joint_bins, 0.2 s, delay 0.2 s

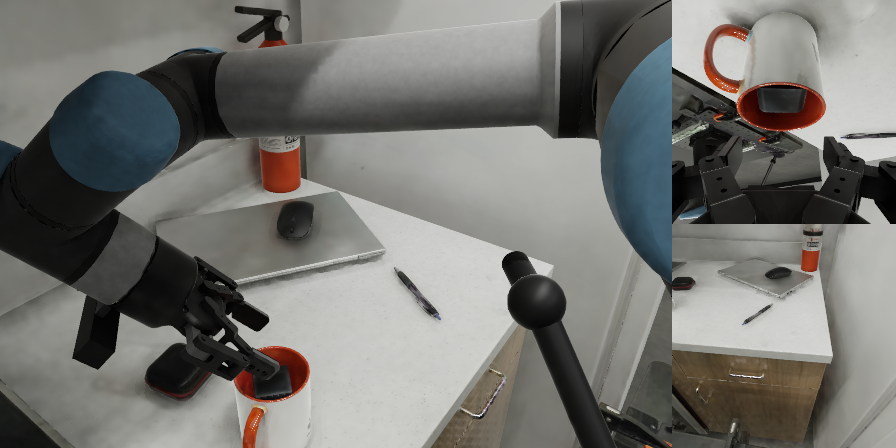R joints -158 -54 64 -59 -111 -24, 506 249 141, -43 -55 -71, 80 -60 -1, 65. Camera 165 543 549, 54 -67 -51, -78 -63 0

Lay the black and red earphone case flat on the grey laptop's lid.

121 122 143 85 140 75 255
